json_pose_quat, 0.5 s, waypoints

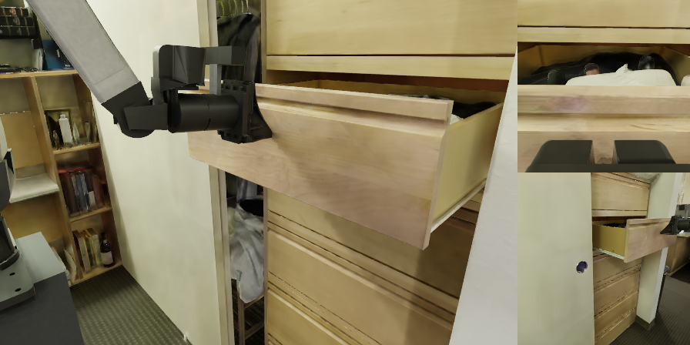R 435 -64 123, 99 -1 -11, -1 -100 1, 0. Camera 15 -509 274, 63 70 -35, 74 -67 -2
{"arm": {"position": [0.435, -0.064, 0.123], "rotation": [0.006, 0.745, 0.001, 0.667], "gripper": 0.000}}

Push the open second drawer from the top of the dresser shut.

{"arm": {"position": [0.507, -0.060, 0.117], "rotation": [0.001, 0.756, -0.005, 0.654]}}
